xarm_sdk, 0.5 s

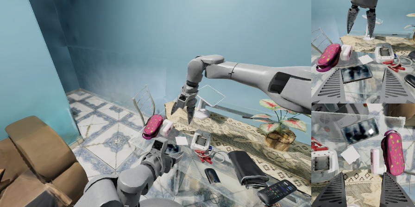R 499 -137 148, 18 8 -98, 55 82 17, 109. L 306 -54 103, 78 -41 -47, -47 -88 0, 119. Base. Camera -119 24 604, 87 -1 -50, -1 -100 1
right.set_servo_cartesian([498.8, -137.1, 148.3, 170.0, 5.9, 144.8])
right.set_gripper_position(772)
left.set_servo_cartesian([305.7, -53.9, 103.3, -179.6, -62.1, -28.4])
left.set_gripper_position(843)
base.move(0.0, 0.0, 0.0)

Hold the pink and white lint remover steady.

right.set_servo_cartesian([498.9, -137.1, 148.4, 169.9, 5.9, 144.8])
right.set_gripper_position(771)
left.set_servo_cartesian([305.8, -53.9, 103.3, -179.5, -62.1, -28.5])
base.move(24.8, 4.5, 1.6)
